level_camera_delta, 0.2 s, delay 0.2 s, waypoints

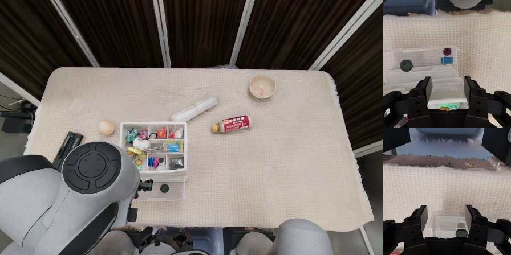R -63 659 -62, 5 96 28, -100 6 -3, 48. L -176 588 61, -15 99 3, -99 -15 5, 42. Camera 842, -1 93 37, 100 1 0

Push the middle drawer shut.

R470530530503500498500 L450450500502501496501
